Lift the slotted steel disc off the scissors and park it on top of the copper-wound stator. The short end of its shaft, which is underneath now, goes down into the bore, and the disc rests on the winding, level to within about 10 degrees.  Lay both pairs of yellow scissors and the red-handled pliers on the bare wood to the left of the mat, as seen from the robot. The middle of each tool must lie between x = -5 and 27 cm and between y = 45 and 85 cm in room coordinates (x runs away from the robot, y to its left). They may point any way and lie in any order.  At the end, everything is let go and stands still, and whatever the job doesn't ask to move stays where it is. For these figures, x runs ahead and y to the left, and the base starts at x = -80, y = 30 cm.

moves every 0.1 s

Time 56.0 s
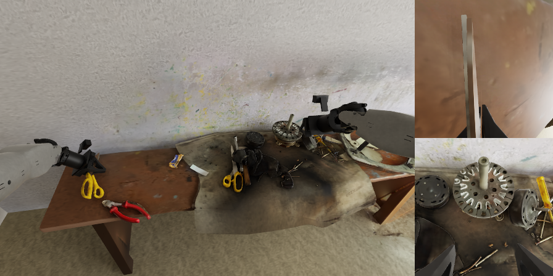C542 R592628403493575566599499511059e650571274 L390670387560577522578437506002e380580280 E500542

L500497502
L500498501
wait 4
L500504501499501500499
L500508500
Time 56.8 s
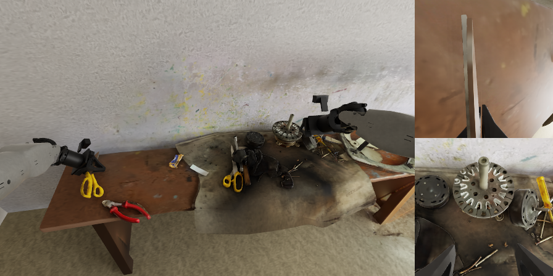C542 R592628403493575566599499511059e650571274 L389669387561576522577436505002e380580280 E500542

L500511501498502501499
L504512500498502500499
L506509501498501500514
L504504499499501500511
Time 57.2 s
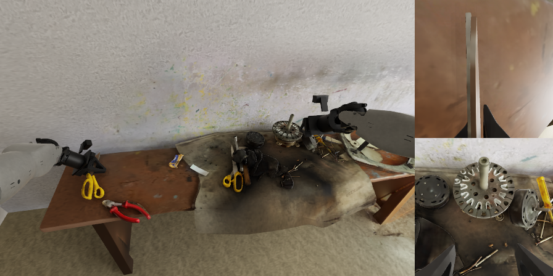C542 R592628403493575566599499511059e650571274 L390672387561576520577437505008e383582283 E500542

L502502499499501500519
L501499500500500500511
L501500500500500501506
L502501499
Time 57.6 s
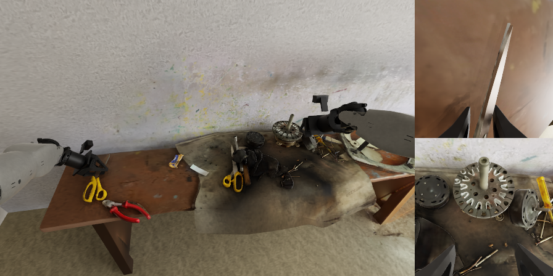C542 R592628403493575566599499511059e650571274 L390672387561577519578437505022e383582283 E500542

L493501499500499501500
L485501498500499503500
L481502498500499504500
L480502498500499505500
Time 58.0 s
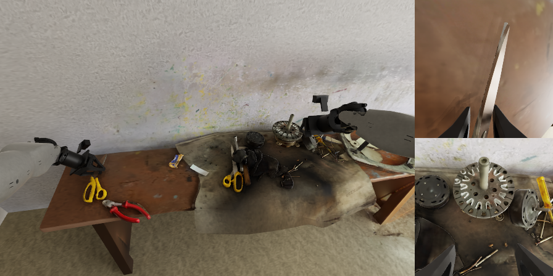C542 R592628403493575566599499511059e650571274 L386671387559578520579439505022e383581283 E500542

L483501498500499504500
L486501498500499503500e497506494
L488502498501499503500e498507494
L492504497
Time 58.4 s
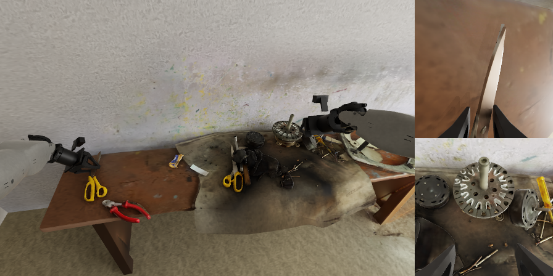C542 R592628403493575566599499511059e650571274 L382669389555580523582442504022e382582282 E500542

L491508493
L492507495499500502500
L492505496
L492505497499500503500
